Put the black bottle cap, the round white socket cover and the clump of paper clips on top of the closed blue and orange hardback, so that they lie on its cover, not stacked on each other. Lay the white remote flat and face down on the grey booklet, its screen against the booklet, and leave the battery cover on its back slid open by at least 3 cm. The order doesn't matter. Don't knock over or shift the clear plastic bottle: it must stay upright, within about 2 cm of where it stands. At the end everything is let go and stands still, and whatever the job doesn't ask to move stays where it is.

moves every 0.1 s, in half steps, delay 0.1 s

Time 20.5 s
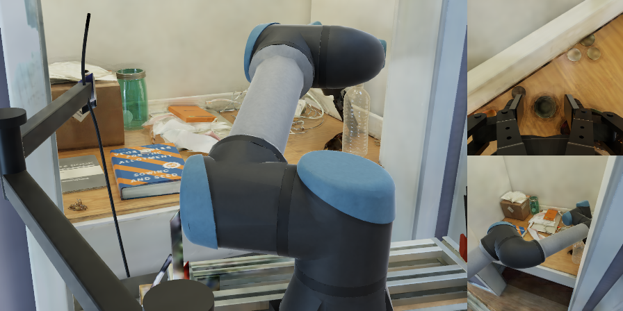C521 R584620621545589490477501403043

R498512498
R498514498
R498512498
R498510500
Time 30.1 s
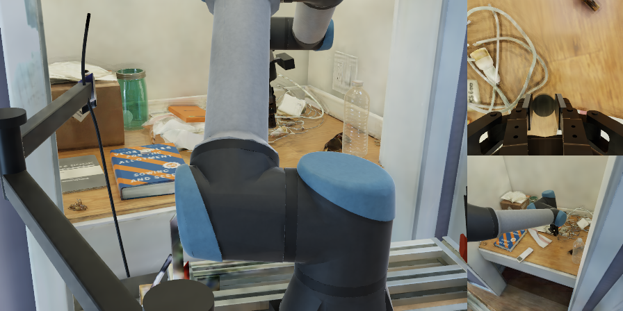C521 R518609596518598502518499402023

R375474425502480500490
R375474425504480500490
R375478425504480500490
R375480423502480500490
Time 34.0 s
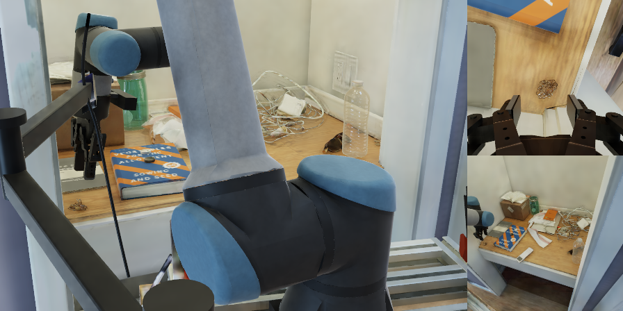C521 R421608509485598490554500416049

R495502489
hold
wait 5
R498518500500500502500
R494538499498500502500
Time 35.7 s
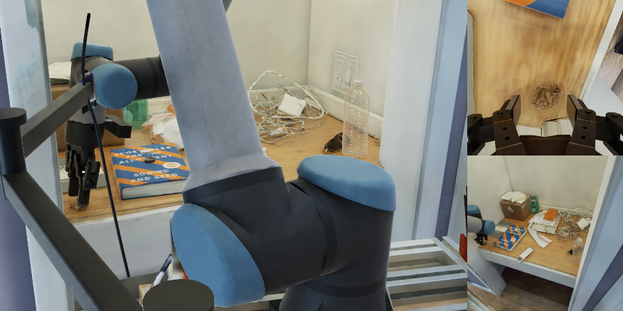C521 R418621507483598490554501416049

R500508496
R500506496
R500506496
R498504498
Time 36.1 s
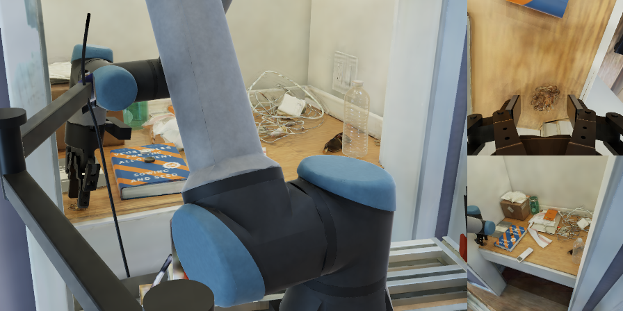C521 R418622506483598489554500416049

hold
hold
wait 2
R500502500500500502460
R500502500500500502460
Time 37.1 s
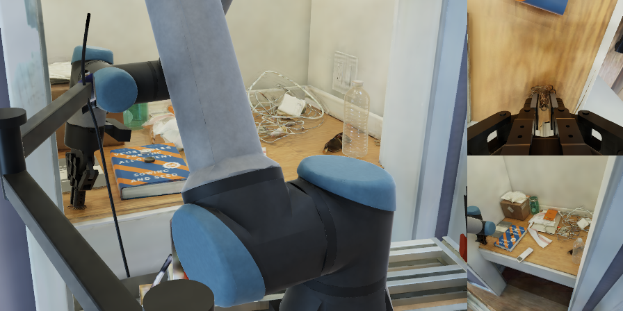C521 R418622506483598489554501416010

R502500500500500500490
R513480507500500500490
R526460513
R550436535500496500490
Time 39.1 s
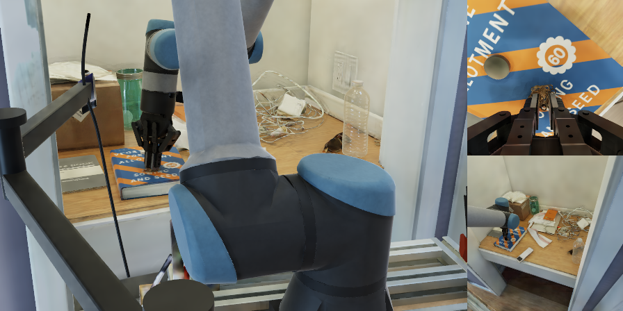C521 R453614536488598483580500440015

R502500502502500500526
R500500500502500500515
R500498500
hold
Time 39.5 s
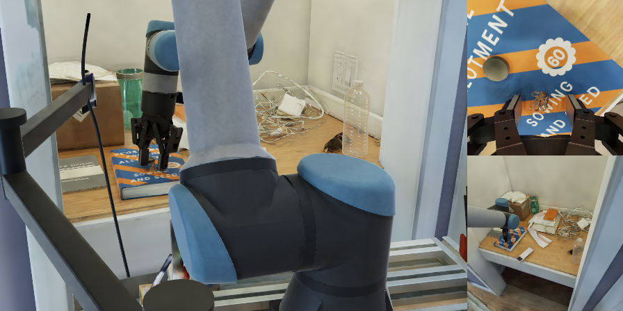C521 R453615536488598484580500440047

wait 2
R512472501
R526448499
R567434490519488494518
R597440483539476488518
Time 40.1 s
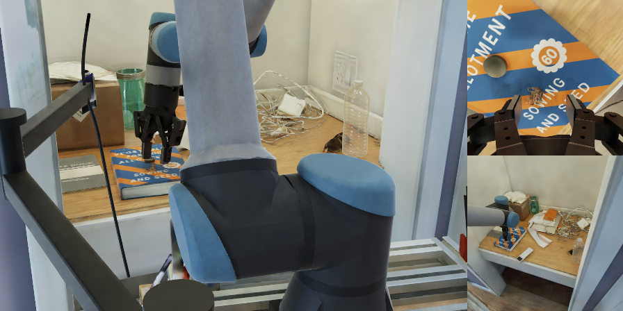C521 R456609536488598485581500441047

R620454476554468482517
R620468476558466481506
R618482475558466479500
R616488473558466479500
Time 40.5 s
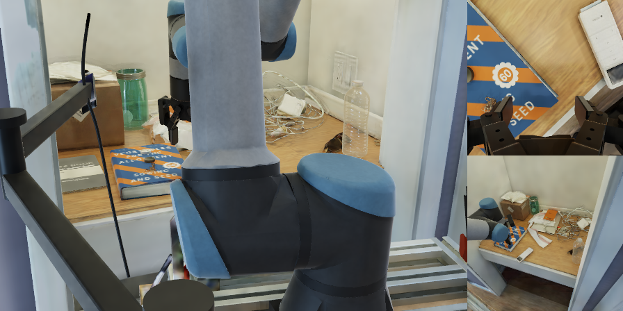C521 R479601531500598521592508462065

R608498474558466479500
R604502476558466481500
R586508480554468482500
R573514484550470482500
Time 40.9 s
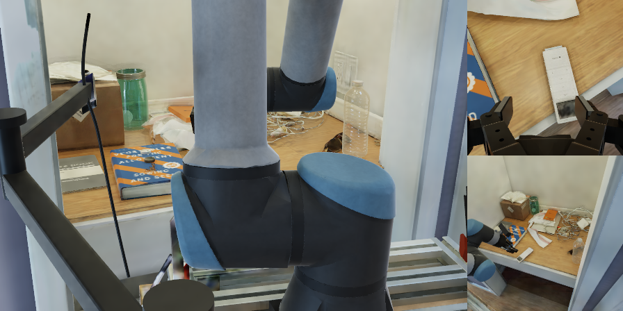C521 R496601527503586552598507483065

R543518489537478486500
R524516495525484489500
R506510499512492497500
R504508498
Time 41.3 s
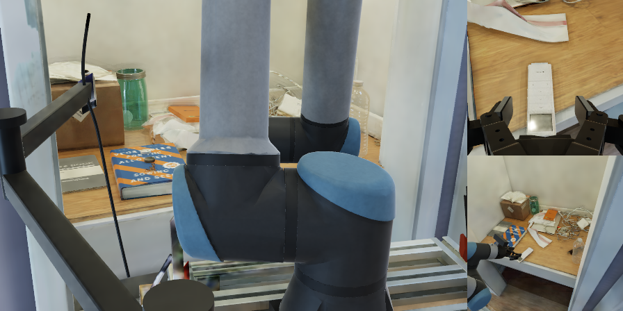C521 R504603525501571570600501497065

R502504498
R500504498
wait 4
R496532500
R492564499
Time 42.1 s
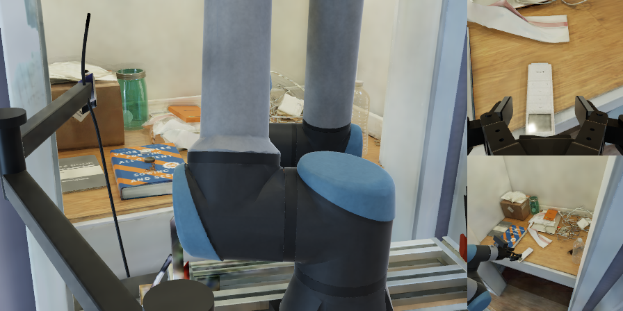C521 R504604525501571571600501499065

R492580501500498498500
R492570505
R497554508
R497544510
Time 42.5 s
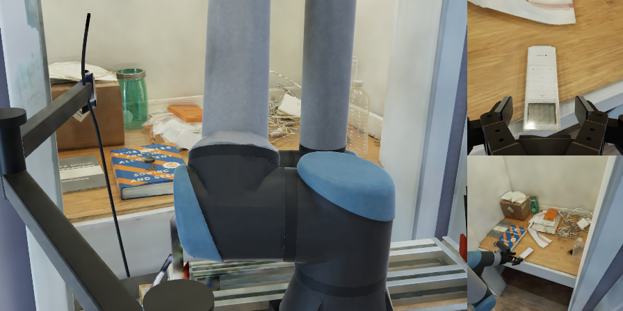C521 R503617525501571571600500499065

R499528508
R499520508
R498510504
R498504502
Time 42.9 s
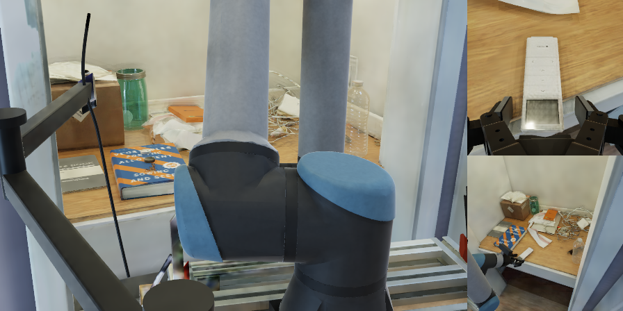C521 R503623527501571571600500499065

hold
hold
R498498502500500500460
R498498500500500500460
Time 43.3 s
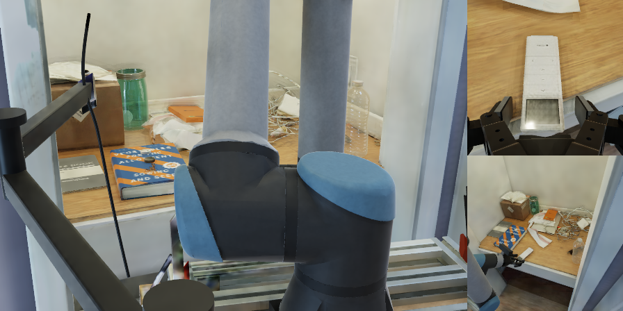C521 R502623527501571571600500499064

R498498500500500500460
R500496500500500500460
R500498502500500500460
R500498502500500500460
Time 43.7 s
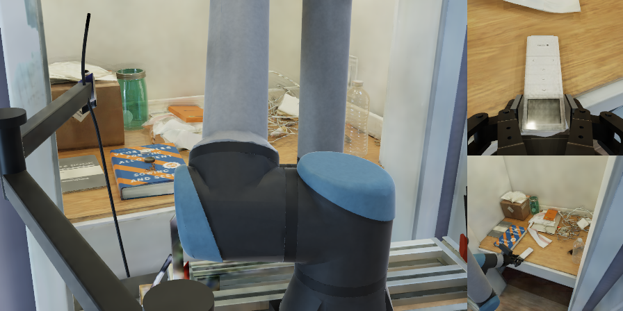C521 R502623527501571571600500499041

R500500500500500500460
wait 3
R494474503
R488448503
R465420510496510519490
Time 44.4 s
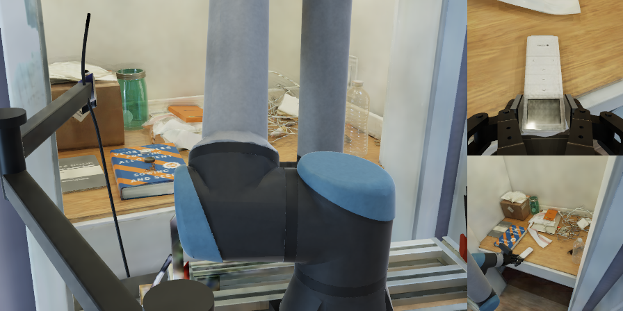C521 R501618527501571570600500499041

R445414514490520537490
R424418521484532556490
R418426523483536562490
R412440526481538565490
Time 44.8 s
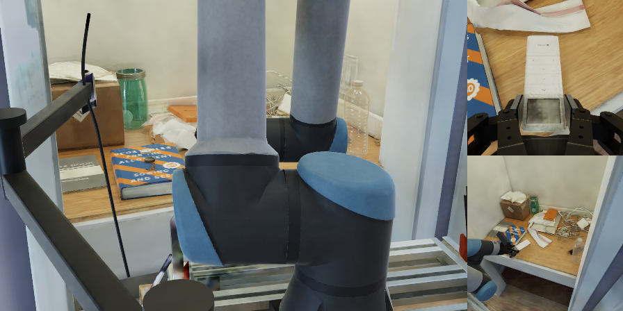C521 R492606530492575566596523485041

R410444526481538566490
R406454527481536566490
R406456527481538566490
R406462527479538567490
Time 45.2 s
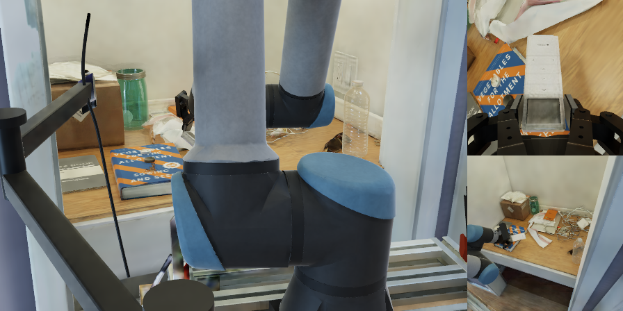C521 R473595535473575560567559456041

R406464527479538567490
R404472527479536567490
R404474527479536565490
R404480527479538565490
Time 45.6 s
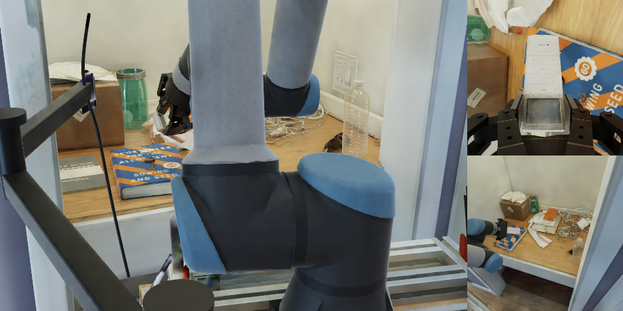C521 R458590539458569559531572438041

R404482527479538567490
R405490529479538567490
R405492529479538567490
R407496529479538565490
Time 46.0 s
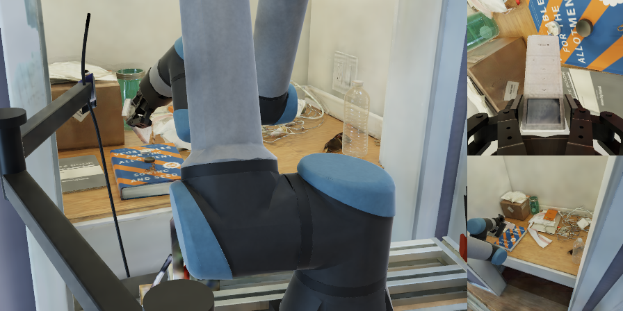C521 R441586544446556563484566427041

R408500526479538567490
R410508526479536567490
R410514526479538567490
R414522526479538565490
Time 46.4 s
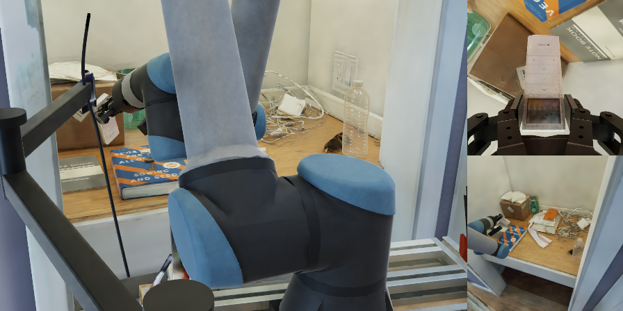C521 R424585549441540570443540429041

R418530525479538565490
R428548522484530552490
R436564519487522542490
R461564510492512521490
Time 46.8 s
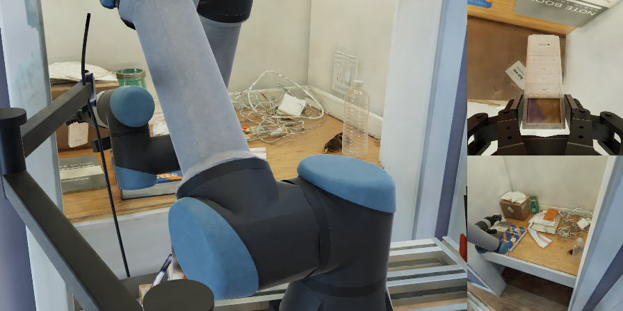C521 R408592554445527580418504443041

R478558504497504508490
R494534501
R496518500
R498504498
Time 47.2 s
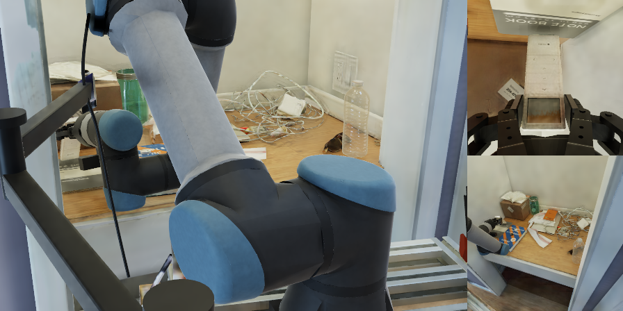C521 R406599555446525580417500444041

R500504498
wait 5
R507514491
R514526480
R516526478496500496490
R514518480491500495490
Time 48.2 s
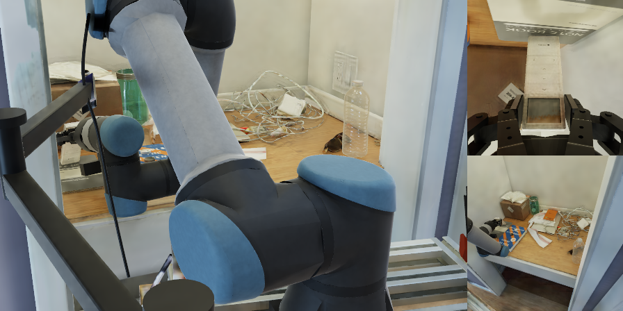C521 R407602552446526580417500444041

R514516480485500492490
R518516478483502490490
R519518476478500486490
R519520474476500483490
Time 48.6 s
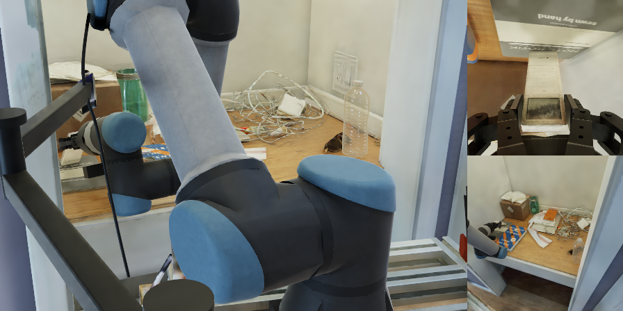C521 R409605549448535578417500444041

R519522474472500481490
R519524474470500479490
R517524476465500478490
R517526476463500474490
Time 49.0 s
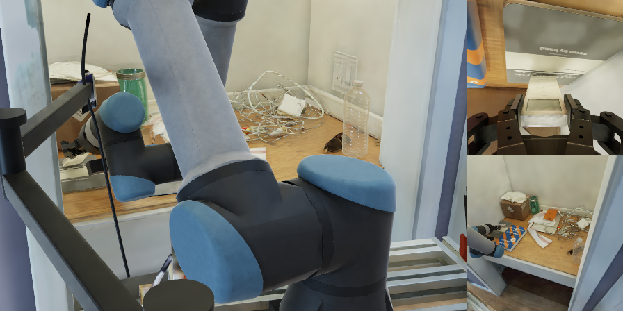C521 R413611544454558567417500444041

R516526478461500472490
R514528480458500470490
R508526485458500470490
R507526487456500471490
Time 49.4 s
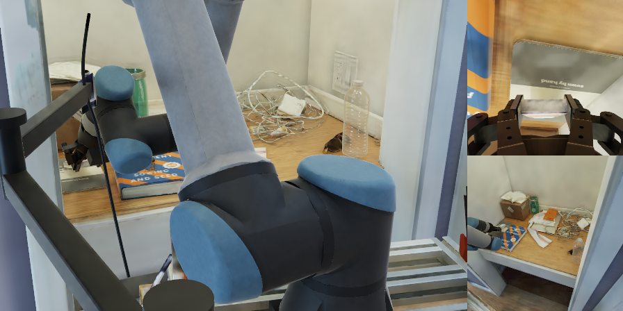C521 R416617540467581549417500444041

R505522489461500474490
R503518492463500476490
R502512496471500479490
R500508498476500483490
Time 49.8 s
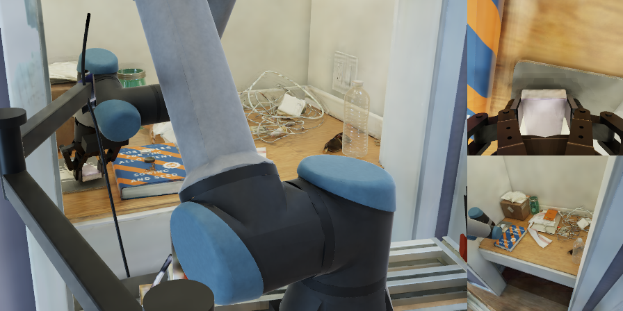C521 R417622538482594527417500444041

R500506498487500491518
R500504498494500497518
R500502498498500500518
R500500498500500498513
